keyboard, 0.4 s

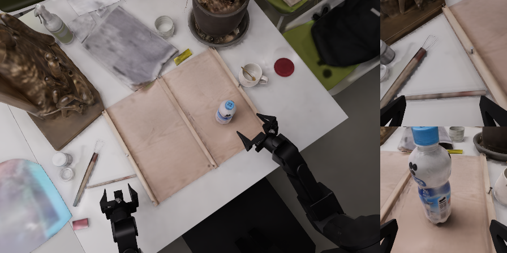R 216 921 179, -62 39 68, 75 3 66, 100. L -266 951 -56, -35 55 76, 93 28 22, 79. Camera 1065, 0 98 18, 100 0 0

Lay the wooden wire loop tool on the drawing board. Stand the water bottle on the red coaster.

R> a16 r7 w3 i6 q4 j6 x1 L> a53 f6 w2 k10 e10 j4
